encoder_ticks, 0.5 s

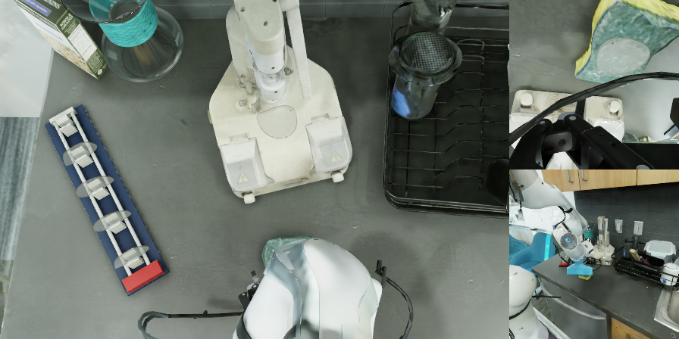R joints 12 -7 -6 -156 121 165 -138, 450 37 72, 58 30 -76, -43 90 2, 82. Camera 323 -10 888, 31 11 -95, 3 -99 -10
2186,1966,1974,277,3427,3922,478,82

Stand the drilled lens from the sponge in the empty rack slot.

2170,1971,1972,273,3482,3902,400,82
